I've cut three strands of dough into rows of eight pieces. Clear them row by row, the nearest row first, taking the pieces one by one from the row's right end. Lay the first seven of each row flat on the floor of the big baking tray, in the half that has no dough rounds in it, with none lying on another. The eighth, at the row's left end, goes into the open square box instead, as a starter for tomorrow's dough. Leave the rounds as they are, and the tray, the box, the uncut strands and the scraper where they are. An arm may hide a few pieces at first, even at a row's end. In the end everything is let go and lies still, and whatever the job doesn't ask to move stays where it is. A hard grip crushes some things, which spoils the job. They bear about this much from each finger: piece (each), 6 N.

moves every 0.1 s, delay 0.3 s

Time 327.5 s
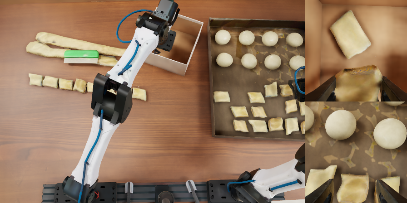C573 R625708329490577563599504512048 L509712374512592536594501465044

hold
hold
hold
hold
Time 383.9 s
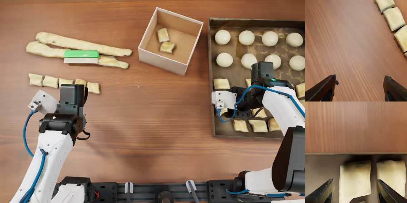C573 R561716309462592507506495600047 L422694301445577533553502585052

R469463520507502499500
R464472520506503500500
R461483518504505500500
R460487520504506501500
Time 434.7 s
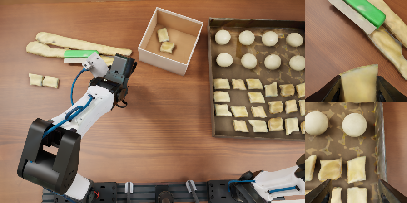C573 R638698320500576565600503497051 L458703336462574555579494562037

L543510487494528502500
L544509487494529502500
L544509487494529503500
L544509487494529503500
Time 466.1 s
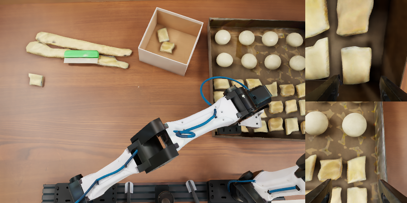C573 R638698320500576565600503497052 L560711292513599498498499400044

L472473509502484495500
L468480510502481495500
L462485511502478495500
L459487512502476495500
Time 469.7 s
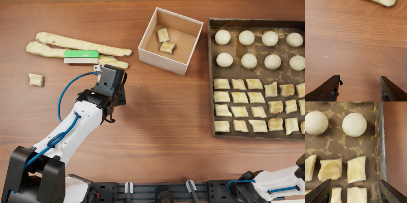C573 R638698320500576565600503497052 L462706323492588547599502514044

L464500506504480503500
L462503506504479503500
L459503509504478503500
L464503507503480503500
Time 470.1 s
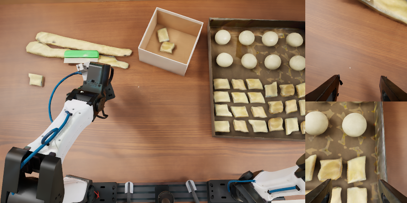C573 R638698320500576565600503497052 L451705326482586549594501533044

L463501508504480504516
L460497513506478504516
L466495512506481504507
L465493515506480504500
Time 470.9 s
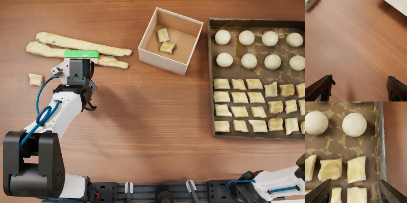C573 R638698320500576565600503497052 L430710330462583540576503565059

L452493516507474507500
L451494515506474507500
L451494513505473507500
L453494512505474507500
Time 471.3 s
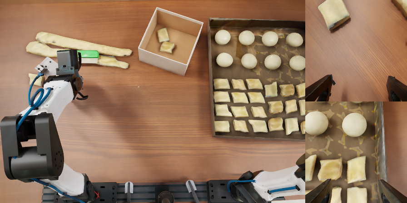C573 R638698320500576565600503497052 L416711335450580533558503581059

L457494511505476507500
L466493509505481507500
L471495508504485507500
L476496507503488506500
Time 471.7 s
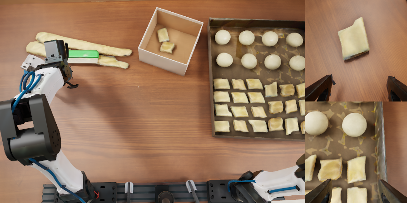C573 R638698320500576565600503497052 L402713338440578520537504593059

L477497506502489505500
L480497505502491505500
L485495504502493505500
L487495504502494504500
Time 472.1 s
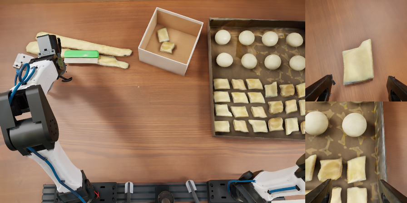C573 R638698320500576565600503497052 L394714341436575514524503597059

L487495505502495504500
L486497505501495504500
L486498504501496504500
L487498504501496504500
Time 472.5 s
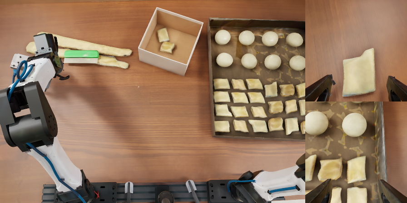C573 R638698320500576565600503497052 L390715341434575511520502598059

L489495504501497504500
L491494505502497504500
L492492506502497504500
L493492506502497504500
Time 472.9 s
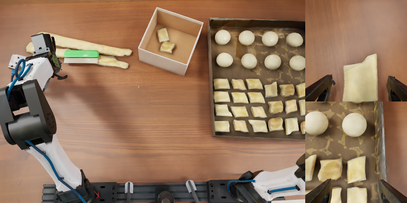C573 R638698320500576565600503497052 L388716341434575509518503598059

L493493505502498504500
L493494503501498504500
L494495502501498503500
L496496502
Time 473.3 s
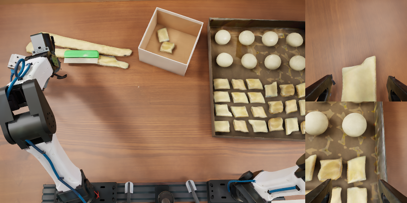C573 R638698320500576565600503497052 L388716342434574510517503598059

L498498501
hold
hold
hold
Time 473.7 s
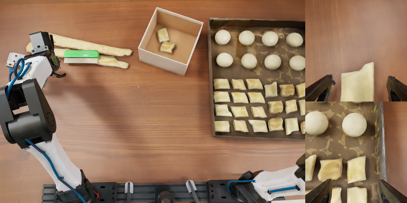C573 R638698320500576565600503497052 L386714343432572509516502599059

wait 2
L502512497498500499500
L503524492497500499500
L503528492497500499500
L504529489496500499500
L504524488496500498500
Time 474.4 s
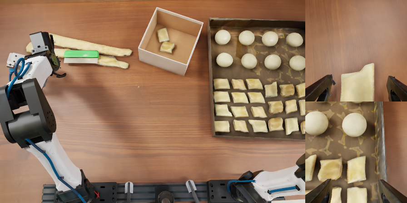C573 R638698320500576565600503497052 L386716343431572509515502599059

L504520488496500498500
L503509492498500499495
L502502496500500500495
L502502496499500500495
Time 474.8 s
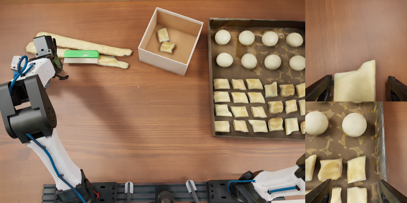C573 R638698320500576565600503497052 L386721343431572509515502599059

L502503495499500499495
L502503495499500499495
L502503495499500499495
L502503495499501499495
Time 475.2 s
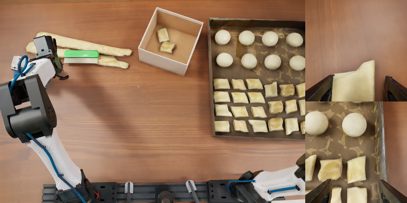C573 R638698320500576565600503497052 L386721344431572510515501599053

L502503495499501499495
L502503495498501499495
L502503495498501499495
L502502496499501499495
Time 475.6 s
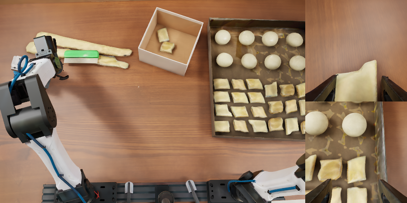C573 R638698320500576565600503497052 L386721344431572510514501599045

L502502496
L502502496
L502502496
L502502496
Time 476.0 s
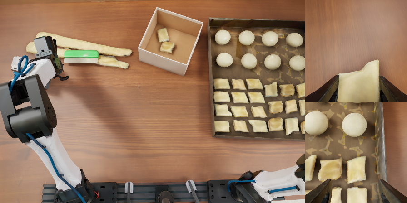C573 R638698320500576565600503497052 L386722343431571510514501599040

L502502497
L501495500500500499500
L501487501502500500500
L500473502504500501500
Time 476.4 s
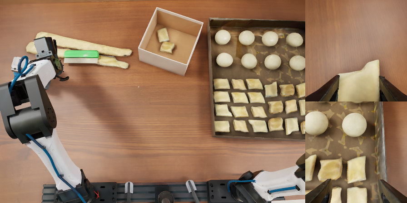C573 R638698320500576565600503497052 L386722343431571510515501599039

L499459505507500502500
L497460508508500503500
L496467511508499504500
L496479509505499503500
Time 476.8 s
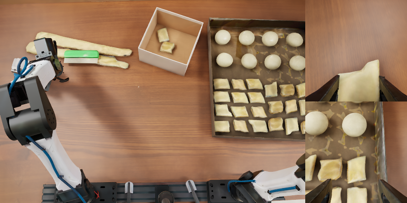C573 R638698320500576565600503497052 L387721341432573508515503599039

L496485507504499503500
L496484509505499503500
L496484509505499503500
L496485509505499503500
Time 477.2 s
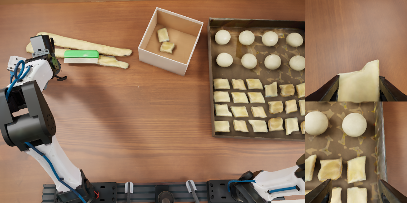C573 R638698320500576565600503497052 L387715341432573510516500599039

L496485509505499503500
L496486508504499503500
L496488507504499502500
L497492505502499502500
L499496503
hold
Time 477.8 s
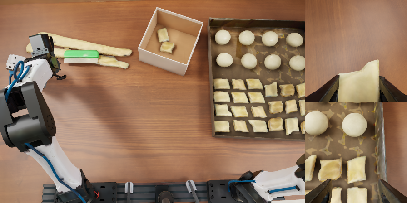C573 R638698320500576565600503497052 L387713342431572512515498599039

L500502499
L500503498
L501503498
L501503499
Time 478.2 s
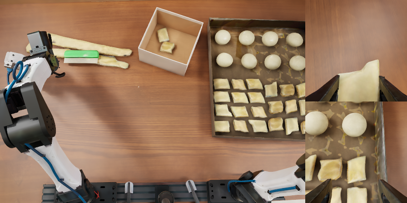C573 R638698320500576565600503497052 L386711343430570513515497599039

L501503499
L501503499
L500503499
L500503499
L500502499
L507498501
L513492503500501500500
L522484508501503500500
L530477513502506500500
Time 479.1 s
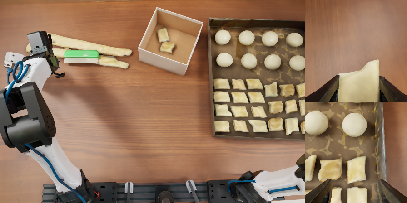C573 R638698320500576565600503497052 L386711343430570512514497599039

L535473516504509501500
L537471518505512501500
L539475516503514501500
L541481513501517500500
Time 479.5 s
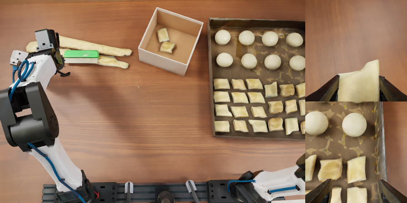C573 R638698320500576565600503497052 L393709343431572512518501598039

L542486511499520500500
L544490509498522499500
L545494508496524499500
L546496507496526499500
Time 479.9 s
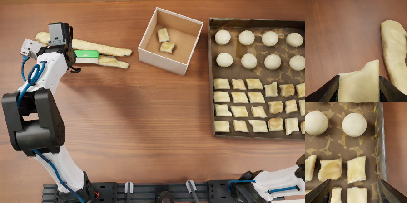C573 R638698320500576565600503497052 L405701350433570525531496595039

L546496507496528499500
L547496507495529499500
L547496508495531500500
L548497508495531500500
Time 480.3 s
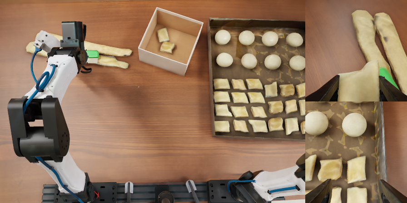C573 R638698320500576565600503497052 L419696354441569542553495584039

L547498506495532500500
L547498506495532500500
L547497506496532500500
L548497506496533500500
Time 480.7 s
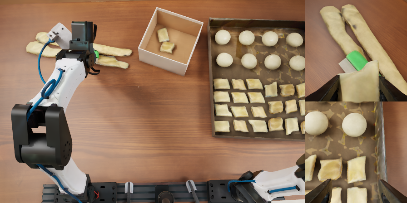C573 R638698320500576565600503497052 L430693358452569553572496570039

L548496506497533500500
L548495507498533500500
L549492508499533500500
L550489509499534499500
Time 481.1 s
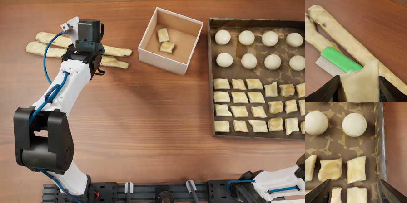C573 R638698320500576565600503497052 L442691360468571562588498548039

L551484512501534499500
L553482513501534499500
L554487510500534499500
L556492509499535499500
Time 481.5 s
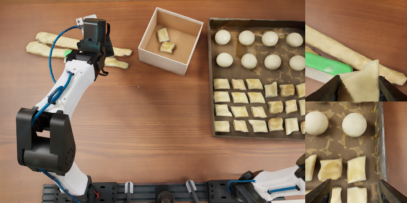C573 R638698320500576565600503497052 L454690362486573567598499522039

L557498509499534500500
L558503508498534500500
L559506506498534500500
L558506506498533500500
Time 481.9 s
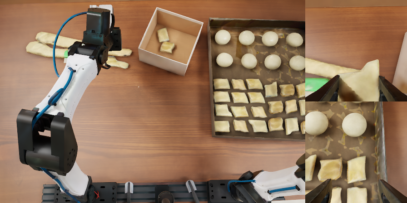C573 R638698320500576565600503497052 L466682366505571570600499494039

L558507506499532499500
L558508506499532499500
L558510505499531499500
L558510504499530499500
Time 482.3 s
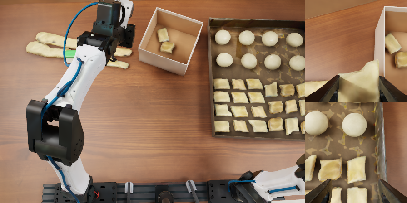C573 R638698320500576565600503497052 L480682369523573565594500467039

L557514504500528498500
L556517504500527498500
L552524503499524498500
L550529503499523498500
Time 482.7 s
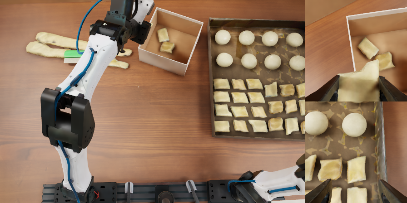C573 R638698320500576565600503497052 L494683372537573557583501444039

L548533503499520498500
L546534503498518498500
L545535503498515498500
L544535504499512497500
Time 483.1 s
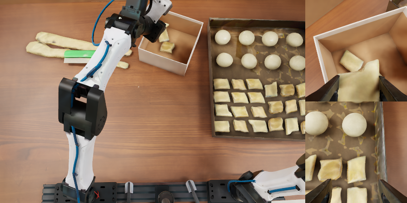C573 R638698320500576565600503497052 L507688375547573549571501430039

L541536505498509497500
L539537506498507497500
L534536505498506497500
L529536503497505498500
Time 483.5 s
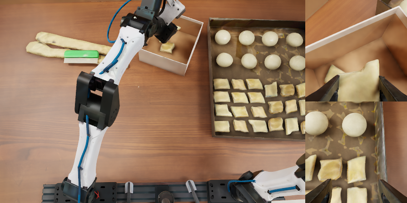C573 R638698320500576565600503497052 L518697378551574544565501424039

L525531502498504498500
L522526503499504497500
L515532496496503498500
L509538490494503500500
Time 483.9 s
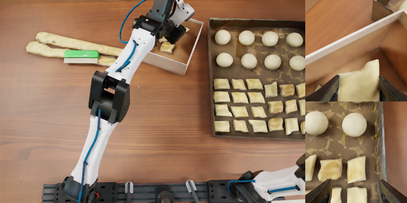C573 R638698320500576565600503497052 L526706382553573543562502422039

L506542486493503500500
L506540486493503501500
L505539485493503501500
L506533488495503500500
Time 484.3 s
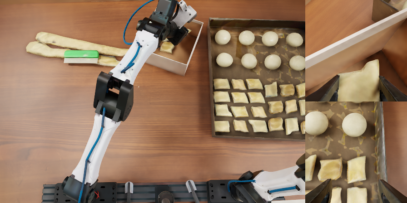C573 R638698320500576565600503497052 L528710383553572543562502421039

L506534488494503500500
L507531488495503499500
L508518492497503498500
L508510494498503498500
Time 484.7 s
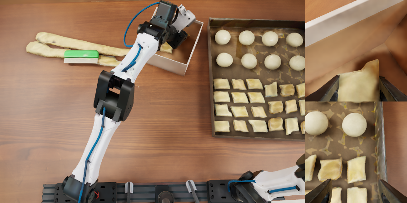C573 R638698320500576565600503497052 L528715383553574542562501421039

L508508494498503498500
L508508494498503498500
L508508494498503498500
L508508494498503498500
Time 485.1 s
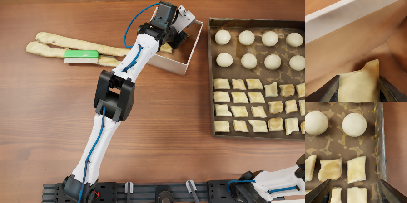C573 R638698320500576565600503497052 L528716383553573543562501422039

L508508494498503498500
L508508494498503498500
L508508494498503498500
L506508495498503499500
L503508496
L501506498
hold
L499496501
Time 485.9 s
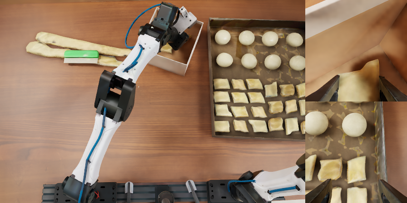C573 R638698320500576565600503497052 L530717382555573541560499420039

L499496501
L499496501
L499496502
L499496502
L500497502
hold
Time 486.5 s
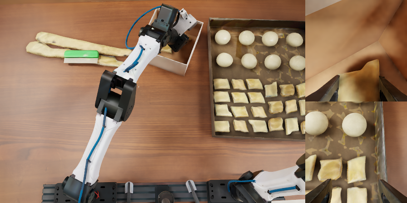C573 R638698320500576565600503497052 L530719381555573539560498420039

hold
hold
L499501500500500500509
L499501500500500500509
L499495501501500500505
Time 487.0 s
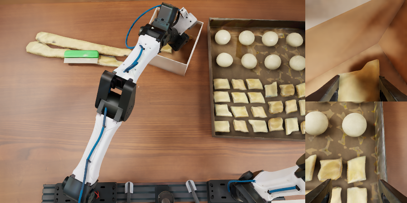C573 R638698320500576565600503497052 L530718382555573540560498420039

L500489502502500499500
L500480502503500499500
L500472502503500498500
L500462502505499498500
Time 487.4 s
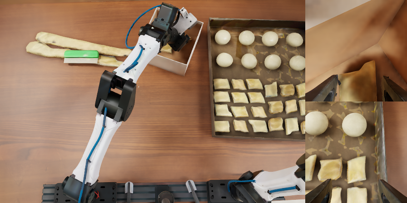C573 R638698320500576565600503497052 L530718382555573540560499420047

L500452503506499497500
L500446502506499497500
L498444499506500497500
L497447497505499497500
